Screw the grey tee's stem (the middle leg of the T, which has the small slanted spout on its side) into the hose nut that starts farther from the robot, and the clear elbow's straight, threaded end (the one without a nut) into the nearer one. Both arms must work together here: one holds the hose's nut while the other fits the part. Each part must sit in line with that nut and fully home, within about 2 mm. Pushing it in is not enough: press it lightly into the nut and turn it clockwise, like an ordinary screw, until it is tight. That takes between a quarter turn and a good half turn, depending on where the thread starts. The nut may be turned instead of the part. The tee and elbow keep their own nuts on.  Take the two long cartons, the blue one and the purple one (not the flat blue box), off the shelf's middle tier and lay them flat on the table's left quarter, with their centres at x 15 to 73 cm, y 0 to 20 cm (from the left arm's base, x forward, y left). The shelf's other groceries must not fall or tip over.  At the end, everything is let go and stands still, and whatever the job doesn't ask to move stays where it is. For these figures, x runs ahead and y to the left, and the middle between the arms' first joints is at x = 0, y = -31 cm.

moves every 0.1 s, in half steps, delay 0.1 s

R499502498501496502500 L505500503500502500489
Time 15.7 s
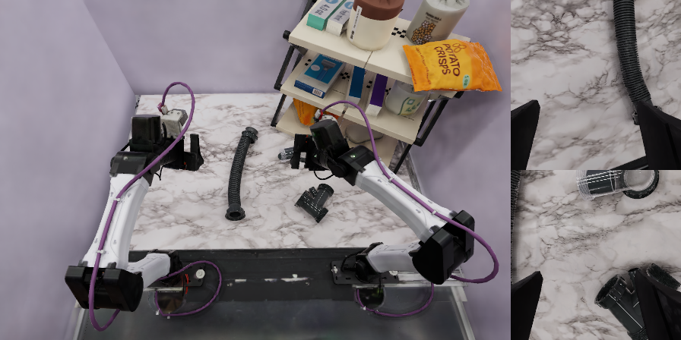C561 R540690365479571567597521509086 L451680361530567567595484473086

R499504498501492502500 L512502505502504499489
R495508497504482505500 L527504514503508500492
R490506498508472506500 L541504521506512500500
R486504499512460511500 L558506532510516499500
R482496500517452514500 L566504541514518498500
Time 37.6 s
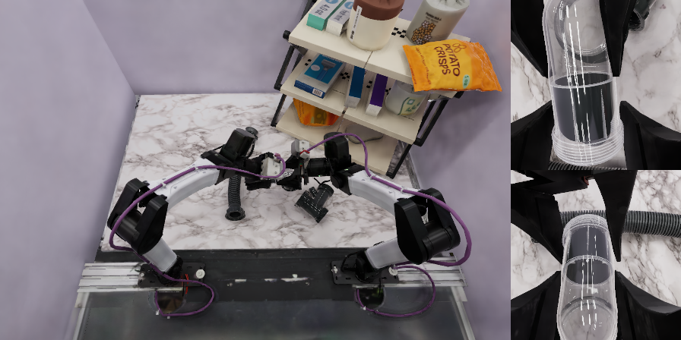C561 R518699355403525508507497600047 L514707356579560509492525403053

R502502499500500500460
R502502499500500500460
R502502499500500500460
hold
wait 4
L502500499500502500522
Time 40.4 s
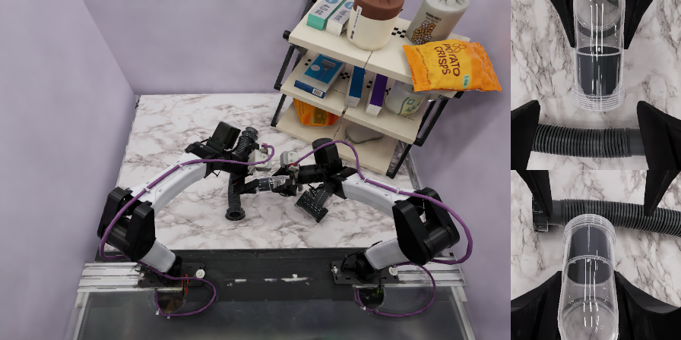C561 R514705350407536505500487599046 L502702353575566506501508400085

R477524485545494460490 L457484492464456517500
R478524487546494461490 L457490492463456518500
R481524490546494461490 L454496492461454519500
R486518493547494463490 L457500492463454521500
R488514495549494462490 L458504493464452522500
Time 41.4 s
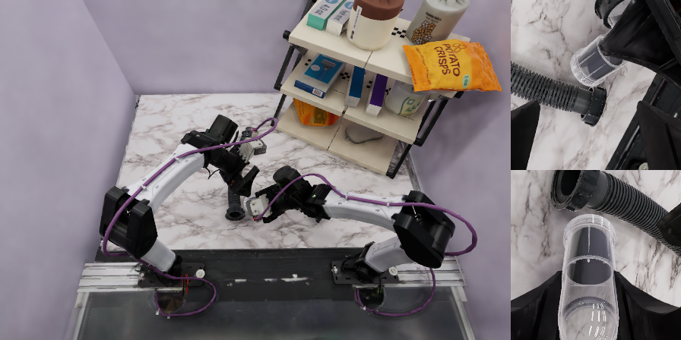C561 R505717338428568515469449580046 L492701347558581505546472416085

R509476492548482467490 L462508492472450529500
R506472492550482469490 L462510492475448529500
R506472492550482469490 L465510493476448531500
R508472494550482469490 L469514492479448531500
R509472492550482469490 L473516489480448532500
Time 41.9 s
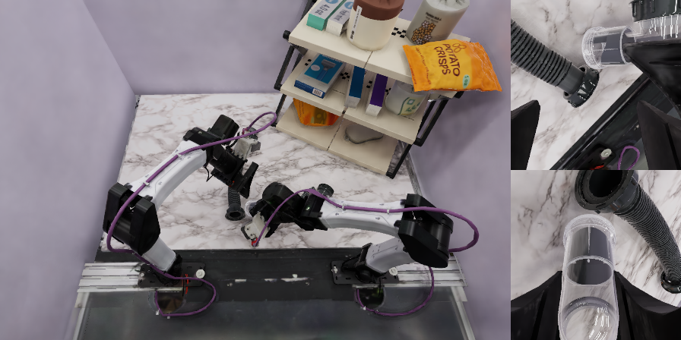C561 R504717332439576523448440561046 L488703345546589503570466437085

R510470494550482469490 L475518489481448534500
R508468494550482469490 L478518487483448533500
R508464494550482469490 L480518488484448534500
R508460494551484470490 L480518488487448534500
R509456492552484469490 L481522487488446536500
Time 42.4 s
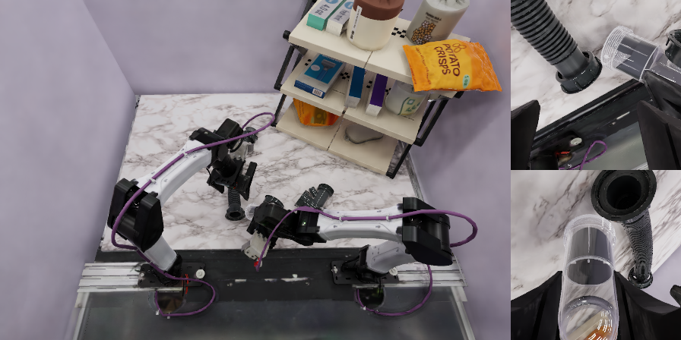C561 R504716327448579534430438536046 L485707342530595502589472464085

R511452488554484471490 L483524486491446536500
R511450491552484472490 L484524487494448534500
R512450495548486476490 L484524487496454532500
R514452501542490478490 L483524489496460529500
R512456508532496486490 L479520491498470525500
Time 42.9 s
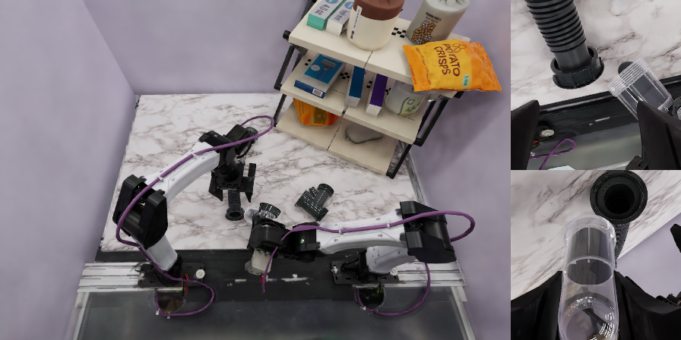C561 R504712321453576546418444510046 L485710340516599501598484490085

R511458509529498488490 L479520491496474524500
R509458508528498490490 L478518490498476523500
R508458504528496490490 L478520487496478524500
R508458501525496489490 L478520487496480524500
R508458504525496489490 L478520487496482524500
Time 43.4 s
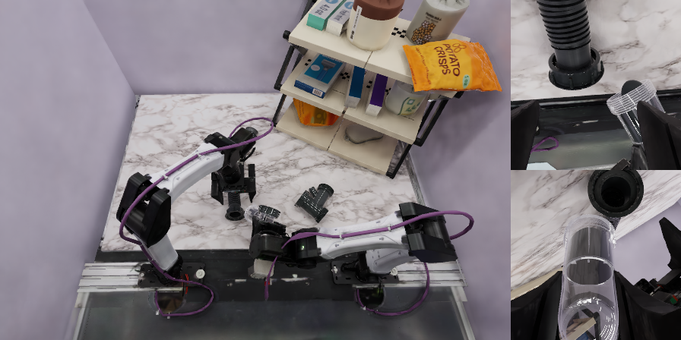C561 R504710320455573552414448499046 L486712339510600501599490504085

R509458505524498491490 L477518488498482523500
R509462508520500493490 L478514490498486520500
R509466511517500496490 L478510492501490517500
R509468511513502497490 L478508492500494516500
R507470512513502497490 L476508494500496516500
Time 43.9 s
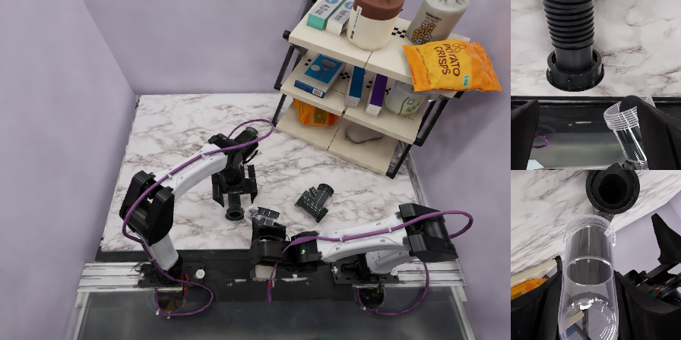C561 R504708318456571555413452493046 L486714338506600500599494512085

R509470511512504498490 L478508492500498516500
R507470512512504498490 L479508494500498513500
R508472509510504499490 L485506494499500508500
R505480506508502501490 L489504496
R505492503 L496502498
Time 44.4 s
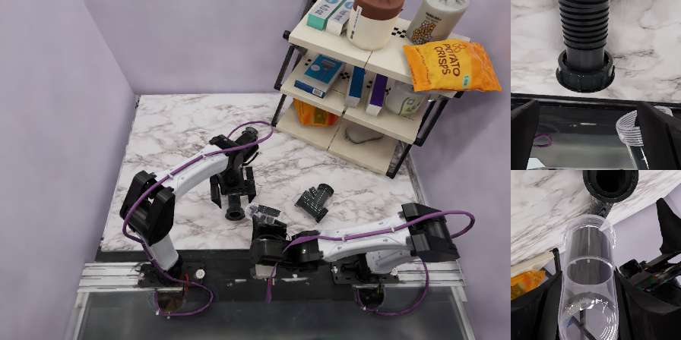C561 R505705320457569558412452492046 L483715337500600500599500513085

hold
R503506500
R502506499
R502506499
R502506499
R502506499
R500506500
R500506500
R502506499
R500506500
R500506500
R502506499
R502506499
R500506500
hold
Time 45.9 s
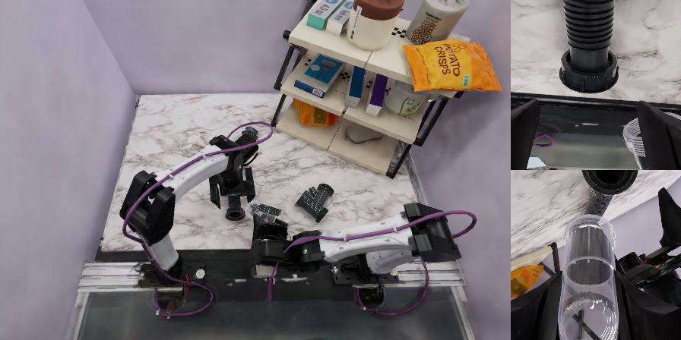C561 R505704320457568560412453491046 L483715337499600500599501513085

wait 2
R497500497502498499490 L500500500
R498496494503496497490 L499502498
R498490488512492493490 L500510497496502498500
R499484483519490489490 L502514493493504498500
R499476477528486484490 L505520493490506498500
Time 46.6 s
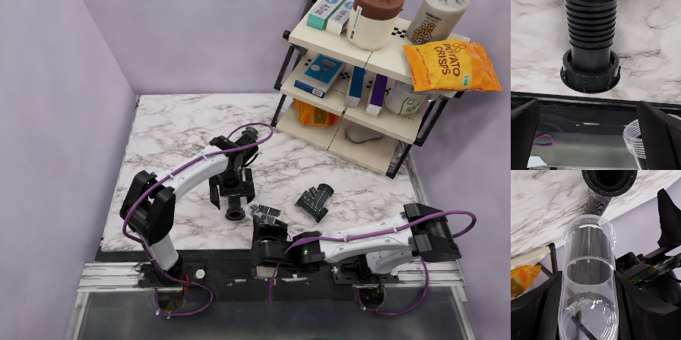C561 R505704319457568559412454488046 L483715336499600499599501513085

R503470479534486482490 L506526492490508498500
R507466481539486478490 L505536493489508499500
R509464482542486475490 L506540495490508498500
R508462485543486474490 L507546499492508496500
R508462488542488475490 L507548502496506495500
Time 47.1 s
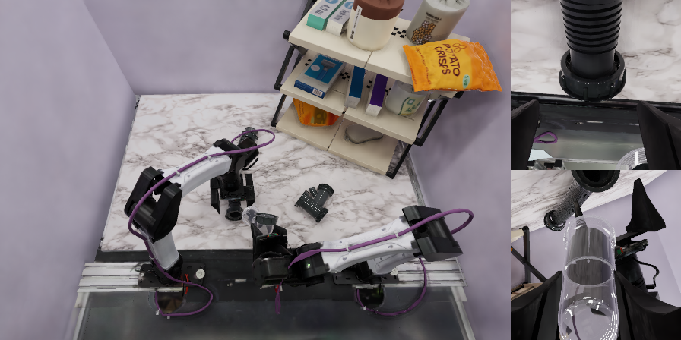C561 R503700312454561565411465470046 L482720334498600492599503510085

R508466494536490480490 L507544505498506494500
R507470496531494484490 L508538509500504494500
R506474498527496485490 L510532512503502495500
R507476499524498488490 L509528514
R507478499521498488490 L506526510
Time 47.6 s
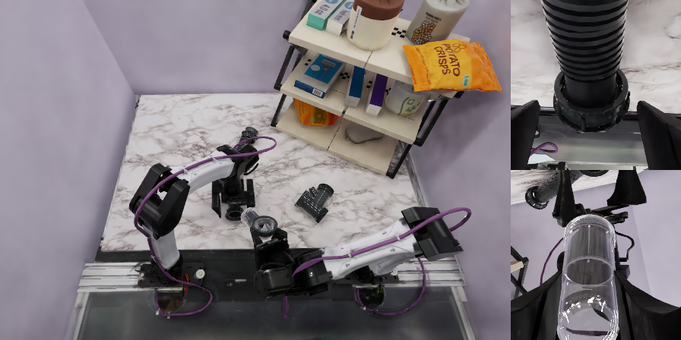C561 R503696310454555570412477459046 L482727333498599489600503508085

R506478500519498489490 L506524510
R504480499518498490490 L505526509
R504478499518498490490 L505526509
R506480500516500491490 L505520509
R505482503513500494490 L505514509
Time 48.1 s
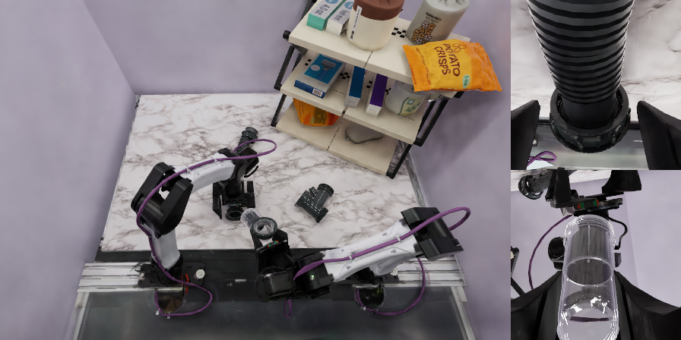C561 R504695308454552571412484455046 L483731333498599490600502508085

R505484503512502495490 L505508509
R504484505510502497490 L504506507
R504484505509504498490 L502506506
R504484505509504498490 L502506506
R504486505509502498490 L502506506
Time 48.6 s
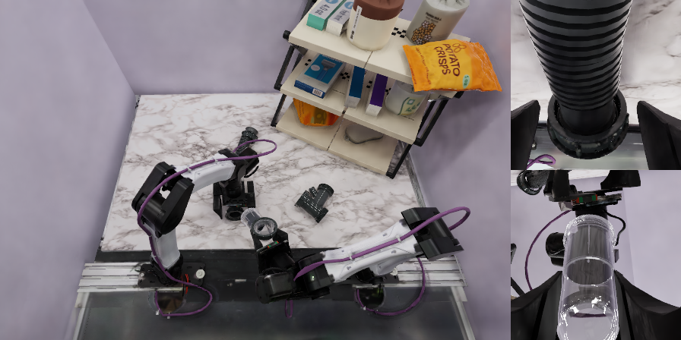C561 R504695308454551573412486454046 L483732334499600491600502508085

R501488502 L503504503
R498490501
R497494500 L500500503499500498460
R497496500 L498500501499500498460
L498500501500500500460
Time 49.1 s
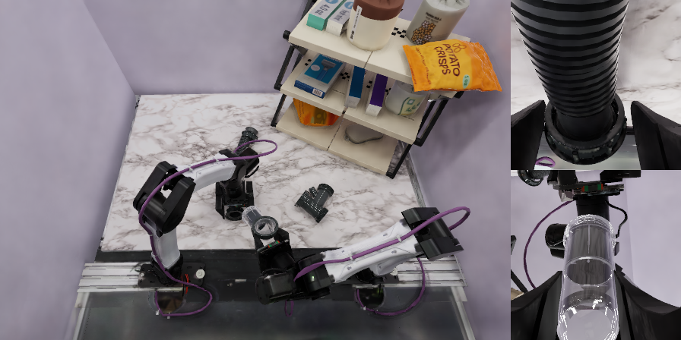C561 R504693309455549575412488455046 L483733334500600490600501507071

L500498500500500500460
L500498500500500500460
L500498500500500500460
L500498500
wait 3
L503492500497498500490
L503486500496494498490
L510466502489486496490
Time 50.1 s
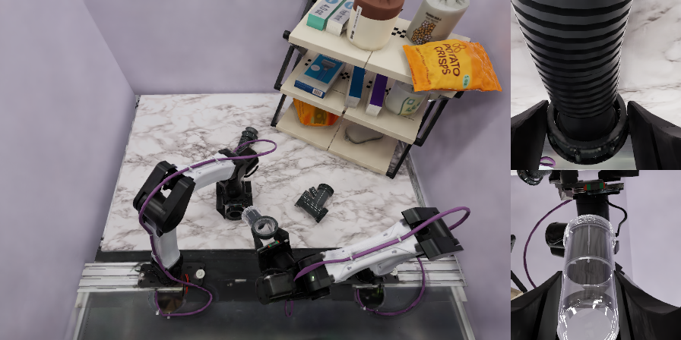C561 R504693309455549575412489454046 L483733334500600490600501507067

L513448503482476494490
L518430503475466492490
L520422496468460490490
R495504507497504505490 L521424490462456492490
R493508514494506508490 L520426486460454492490
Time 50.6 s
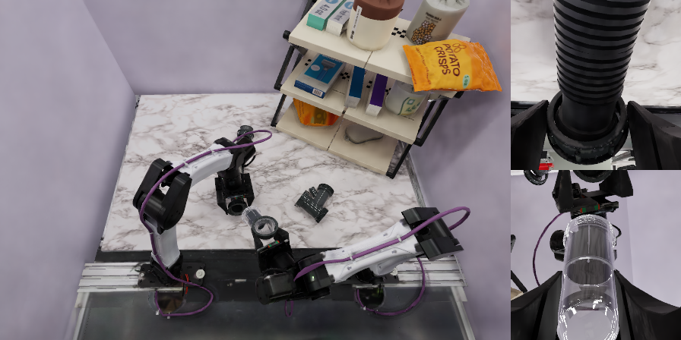C561 R504693309455549575412489454046 L486724336508598481598496520067

R487514524492510515490 L520436483459456495490
R483518530489512517490 L519444482464460494490
R483522533487512519490 L519452482468466496490
R485526526487508516490 L516460482473474496490
R487526519487506513490 L511466483477478498490
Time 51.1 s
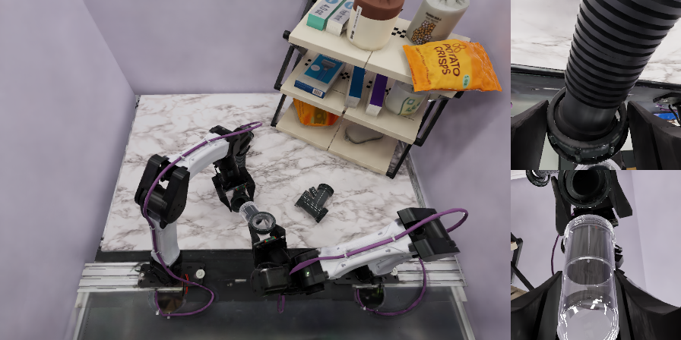C561 R502693313455547576411481460046 L489716336517593469592496540067

R489528515488504510490 L508470485482482500490
R490528516489504509490 L507472486482484500490
R492526515489504509490 L505474488484486500490
R493526514491504508490 L504476489486486502490
R493526514491504508490 L504478489486488502490
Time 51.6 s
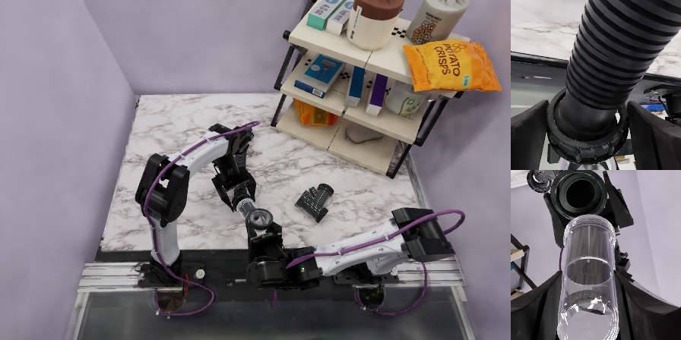C561 R500695315455547576411474463046 L490714336521591465589497545067

R496524511491502505490 L504478489488490502490
R499522508491502505490 L504478489488490502490
R501520504493502504490 L501482489490492501490
R503520503493500501490 L499488490491494502490
R503520503493500501490 L498492494494496502490
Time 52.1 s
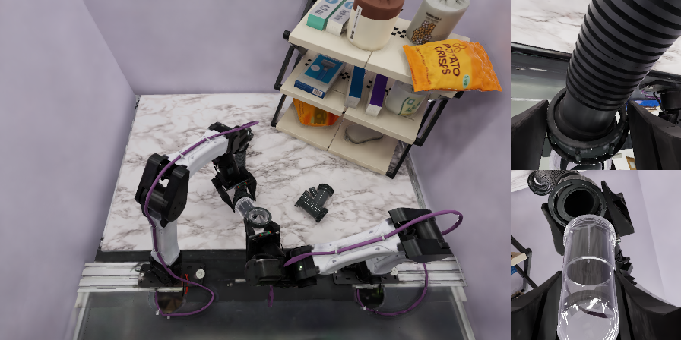C561 R499695316455547576411471465046 L491712335522590462587499548067

R503520503493500501490 L500496497
R503518503
R501512502
R500506500
hold
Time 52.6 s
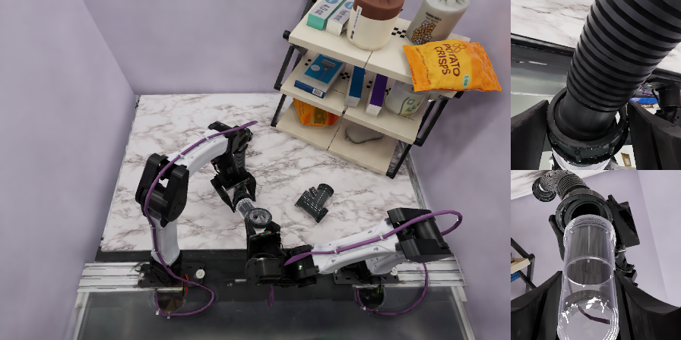C561 R499698317455549575411470466046 L491711334522589461587501550067

hold
hold
R501502502500502503504 L498502501502502499504
R501504504498504507500
R501506507496508514500
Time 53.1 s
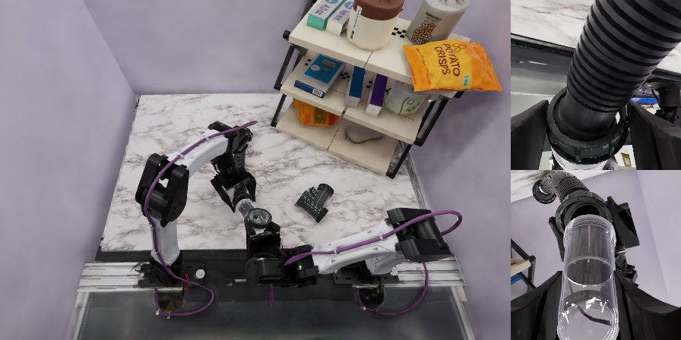C561 R499698317455549574411469466046 L491711334522589461587501550067

R501508510495512519500
R499508511494512524500
R500508513495514525500
R497506515497512521500
R491504518499508517500
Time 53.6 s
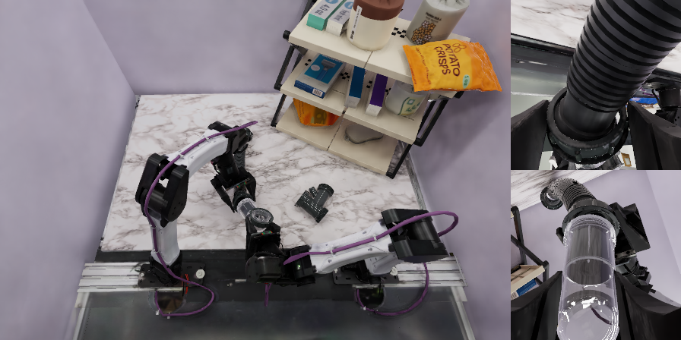C561 R499701318454548575413460472046 L491711334522589461587501550067

R488504520500506513500
R487504522501504510500
R487500513
R487500513 L502500496
R490504513 L502498490
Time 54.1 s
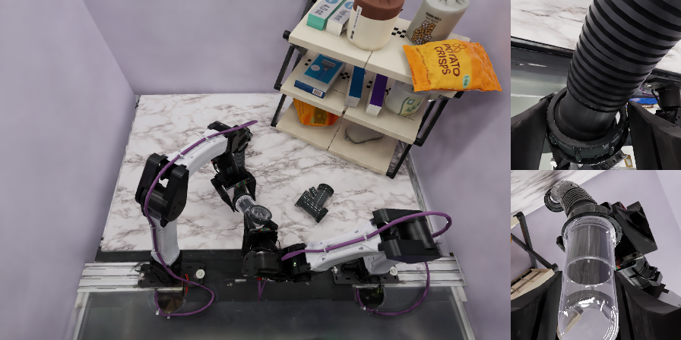C561 R498703322454545576415453477046 L491712335522590461587500550067

R492506512 L502498490
R492508512 L504494486
R490508513 L506490479
R490508513 L509488477
R490508513 L509484474494498500500
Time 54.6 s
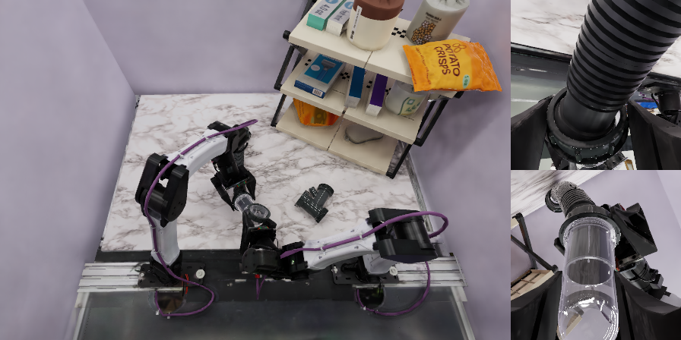C561 R497704323454545577415452477046 L490713336521591464587499549068

R492504512 L510482471492498499500
R492502509 L510480468490498498500
R492500506 L510478468489498496500
R494500505 L511478467489498496500
R495500507 L511478467489498496500
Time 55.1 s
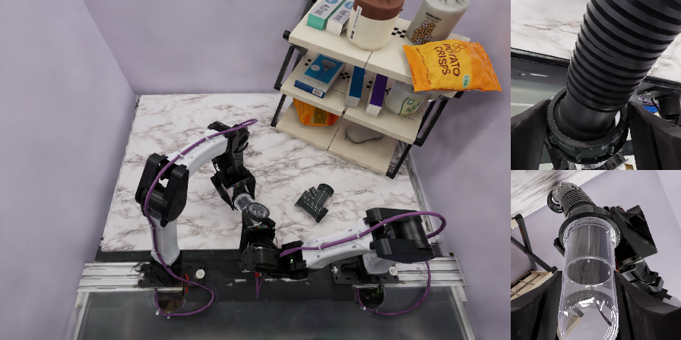C561 R496705324454545576415453477046 L490713337520592466587499549068

R495500507 L511478467489498496500
R494500505 L511478467489498496500
R494498505 L511476467489498496500
R494498505 L511476467489498496500
R494498505493506511490 L511476467489498496500
R492498506485514523490 L511476467489498496500
R490496506478522536490 L511476467489498496500
R488496507472526544490 L511474467489500496500
R488494507470530548490 L511474467488500495500
R490492506469532550490 L513474466488500495500
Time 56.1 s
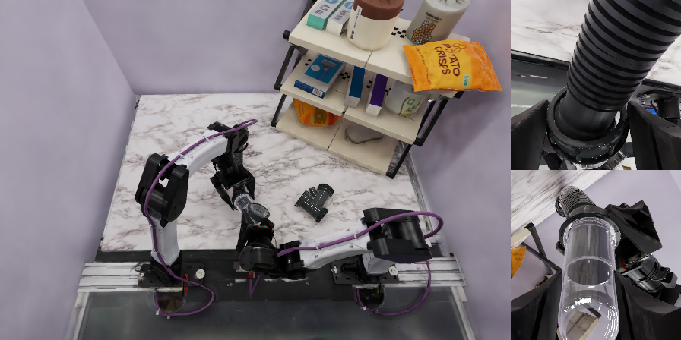C561 R496705324454545576421441487046 L490714337519592466587500550068

R491492505467532551490 L513472466488500495500
R492490506467532551490 L513472466486500493500
R492492506467532551490 L513472466486500493500
R494492508467532551490 L513472466486500493500
R492494509467532551490 L513472466486500493500
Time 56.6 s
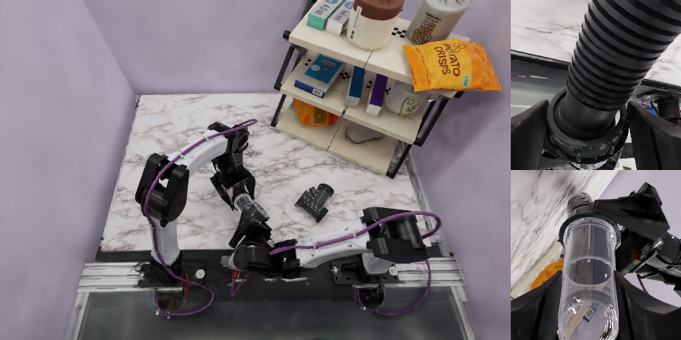C561 R495704324454545576440421511046 L490714337519592466587500550068

R492494509467532551490 L514472467488498495500
R492494512466534550490 L513472468488498495500
R492494512466534550490 L513474468488498495500
R493496514466534550490 L513474468488498495500
R495496512466532552490 L513474468486500493500
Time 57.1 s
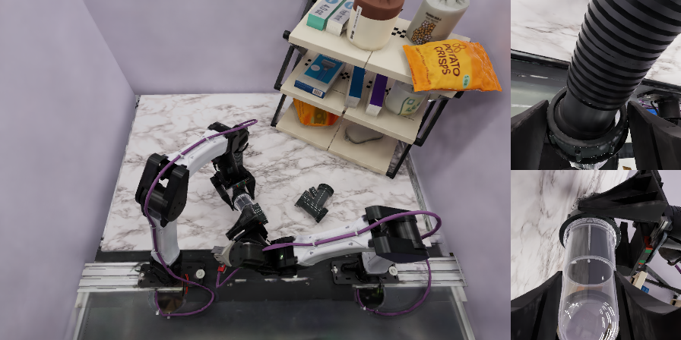C561 R494703325455546576466412533046 L490714337519592466587500550068

R495496512466532552490 L513474468488500495500
R495496512464532554490 L513472468486500493500
R496494511464534554490 L514472467488498492500
R499494511463532552490 L516470466485498492500
R501494507463530549490 L513472466486498493500
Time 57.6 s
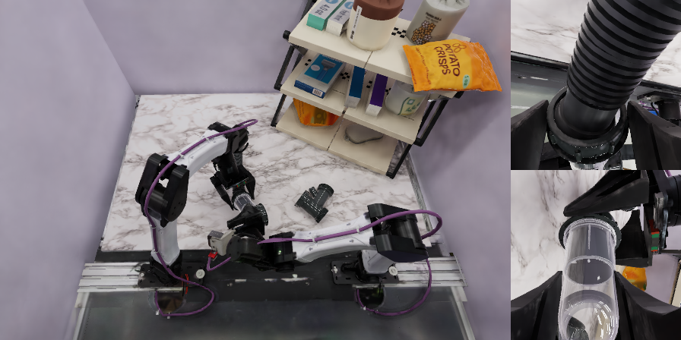C561 R493703326455545577500414551046 L490714338519592467587500549068

R500492506465528548490 L513470466486498493500
R500492506465528548490 L513470466486498493500
R500494506465528548490 L511472467486498493500
R501494507464530551490 L511472470486498493500
R501494507464530551490 L511472470488498495500
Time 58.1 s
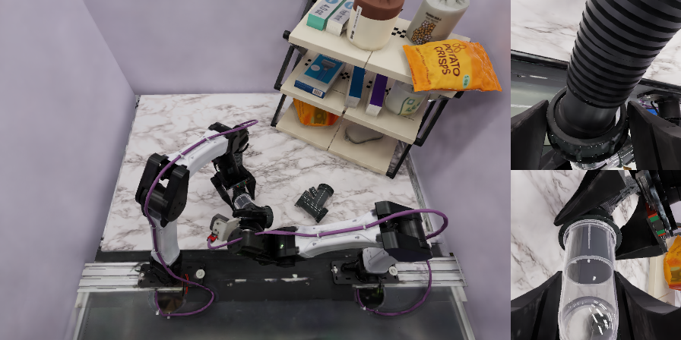C561 R494702326455546577531428562046 L490714337519592466587500550067

R500494506463530552490 L511472470489498493500
R500496506464530551490 L510472471489500493500
R500496506464530551490 L510472471489500493500
R501496504464530551490 L510472471489500493500
R501498504464530551490 L510472471489500493500
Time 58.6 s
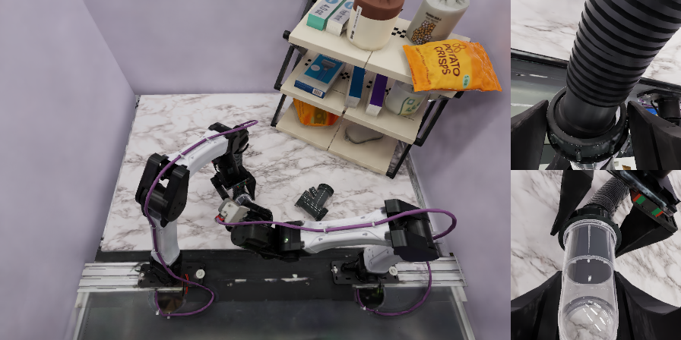C561 R494701327455547576559451565046 L490714337519592466587501550067

R503498503463530552490 L510472471489500493500
R503498503466530552490 L511474473489500493500
R504498502466530552490 L511474473489500493500
R503500503466530552490 L509474474489500493500
R501500502466530552490 L509474474491500495500
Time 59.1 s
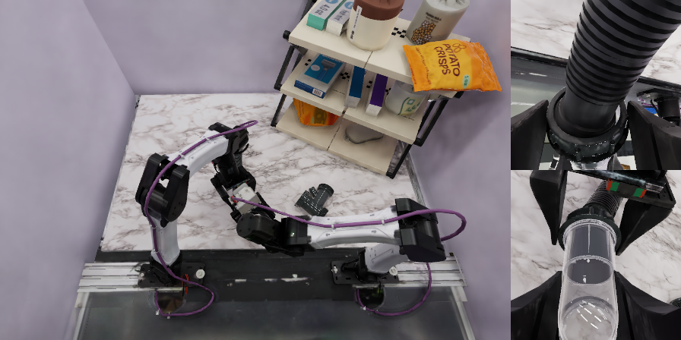C561 R495700328455548575579482559046 L490714336519592465586501550067

R501502502466530552490 L509474474492500494500
R500502503466530552490 L509476477492502494500
R500504503466532552490 L508476478492502494500
R500504503467532551490 L509476479494502492500
R500504503468532553490 L509476479494502492500
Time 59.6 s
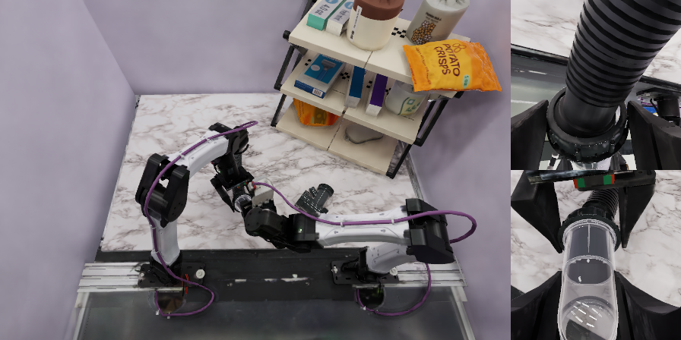C561 R496700328454549574588515545046 L490714336519591464586502551067

R500504503468530553490 L509476479494502492500
R501504502467530554490 L509476479494502492500
R501504502466530552490 L507478481494502492500
R500504500466530552490 L509478482494502492500
R500504500466532552490 L509478482495504491500
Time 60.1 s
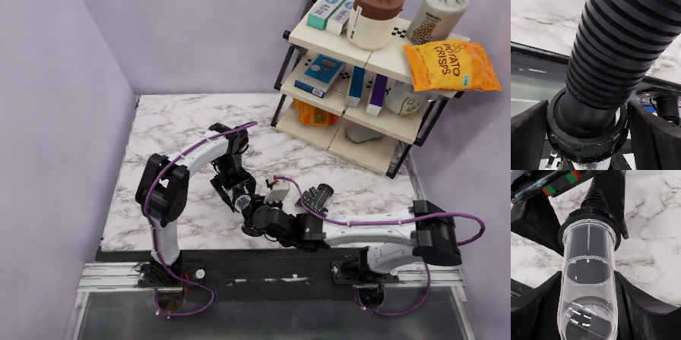C561 R497700328453548574586545525046 L490714335519591463586503552068

R501504502465534555490 L510478484498504491500
R500500500500500500490 L514478491498502488500
R500500500500500500490 L515478496500502487500
R501498502503498495490 L514480498500500487500
R503496500 L514480498500500487500
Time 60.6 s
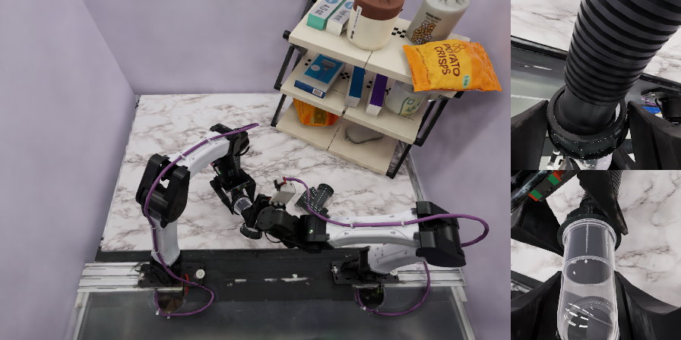C561 R497701326451549572581557516046 L490713333517591461586506550067

R503496500 L514480498500500487500
R504494499 L514480498500500487500
R506494498 L514480498500500487500
R507492496 L513482497500500487500
R506494498 L513482497498500488500
R505494496 L513482497498500488500
R505496496 L513484497498500488500
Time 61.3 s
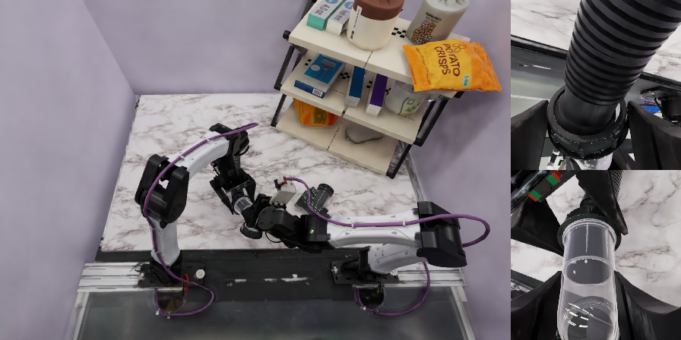C561 R497701326451549572580557517046 L490713333517591462586505550067

R505496496 L513484497498500488500
R506496498502500496540 L513484497498500488490
R506496498502500496540 L513484497498500488490
R506496498502500496533 L510486499499502490490
R506496498 L493506516508502501490
R504496499 L488518526512502505490
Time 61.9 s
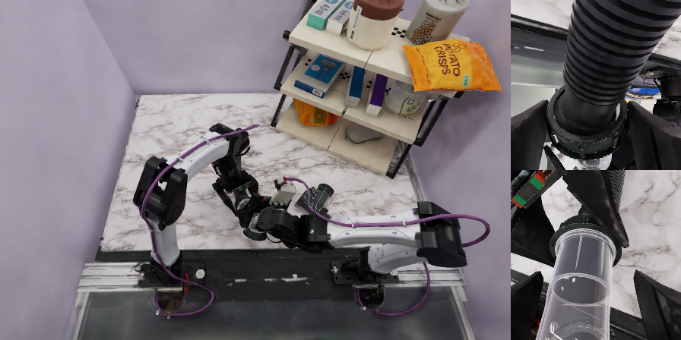C561 R497701326450549572580557517085 L493708330524587457586501551067

R504496499 L489518525511502507490
R504496499 L491518523509502505490
R504494502 L491518523511502507490
R501490504 L491518523509500505490
R500486500 L492516522509500505490
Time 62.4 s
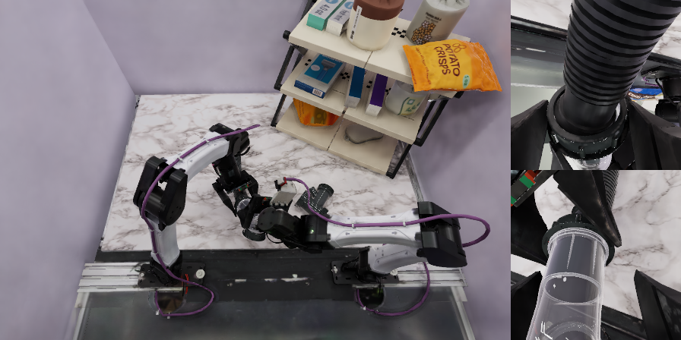C561 R498702326452550572582555516085 L493709330523587458587501549067

R502484496 L495514519508500504490
R509476482 L499512517507500502490
R517466467 L502508512
R529454447 L500506506
R537448435 L494506502498504501490
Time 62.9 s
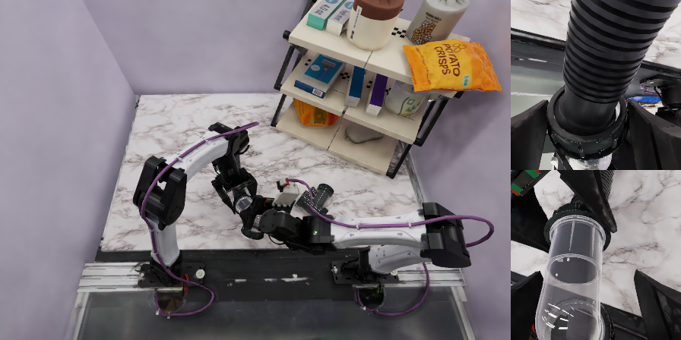C561 R501699324452550573582554517085 L492710333522590462587500549067

R533462452 L494504500
R535474460500504497500 L479504497498512501490
R537484466504504492500 L465502496501520502490
R534494472511500483500 L441502495503534503490
R529498481516496479500 L423504492502546506490
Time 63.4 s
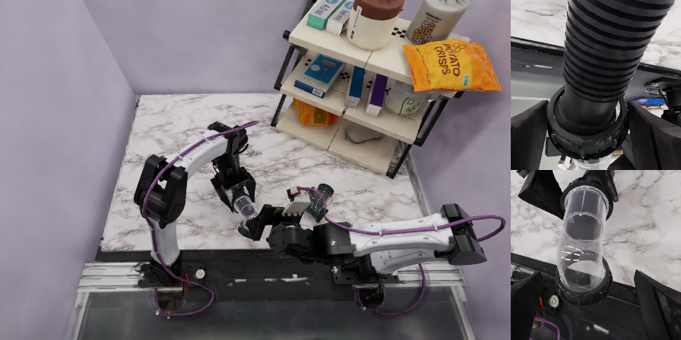C561 R506692314451548573582553520085 L489711334520591463590498544067

R521508503524494469500 L409502488502554506490
R516518516529490463500 L403502487501558507490
R508524519533486459500 L402502486501562507490
R504530520535484455500 L402502486501564507490
R501532523536484456500 L403502487501564507490
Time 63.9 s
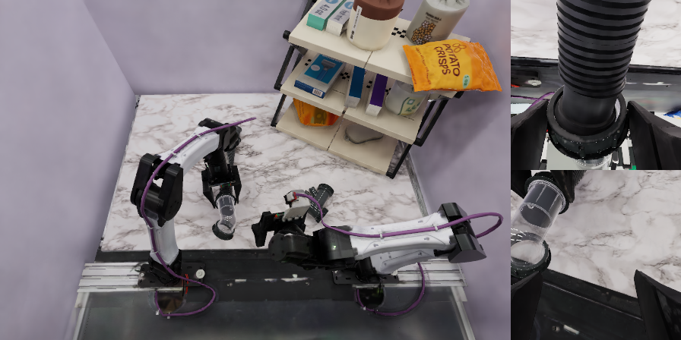C561 R509693315456547577589535530085 L475713337508593465598498517067

R502536524535484455500 L403502487500564506490
R505540527537486454500 L403500490500564506490
R506538529537486454500 L403500490500566506490
R508536528537486454500 L407498495501566504490
R510532528534486453500 L411496496503566503490
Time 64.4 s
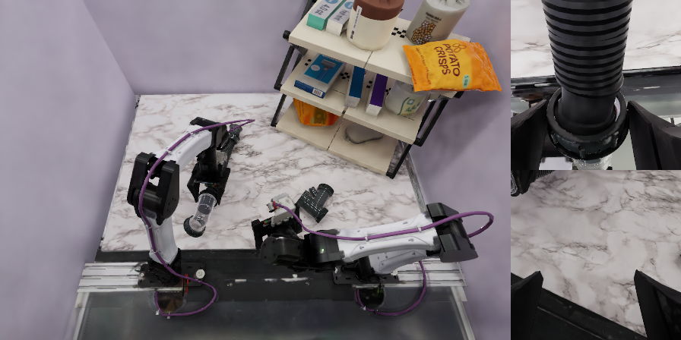C561 R509698318459542581590504544085 L460715339496595468599499483067

R512528529534488453500 L414494504506566500490
R514526530533490452500 L417494510508566501490
R516528528531490450500 L420496517510566499490
R519528529531492450500 L423498520510566499490
R519528529531492450500 L427502528509566498490
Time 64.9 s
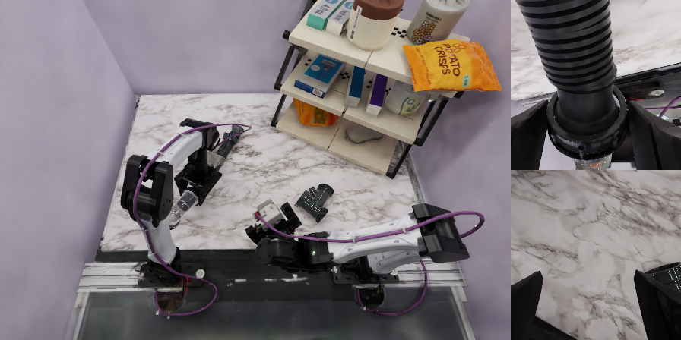C561 R510701322463537585582471548085 L447716343487596474587498450067

R520526527531492450500 L429504531509566498490
R520524527529492450500 L433504535509566498490
R519522529530492452500 L436504538510568497490
R519520526529492450500 L438504541510568497490
R519520526529492450500 L441504545510568497490
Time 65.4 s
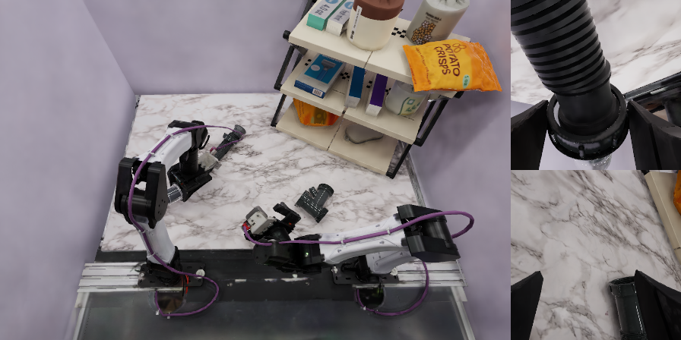C561 R513704327468532589566440545085 L436718349484597482565497424067

R519516523527494448500 L445504549510568497490
R521514522526496450500 L447506552510568497490
R521514519524496448500 L451508554509568495490
R523514518524498448500 L454510557509568495490
R525514518523498447500 L459516560507568496490
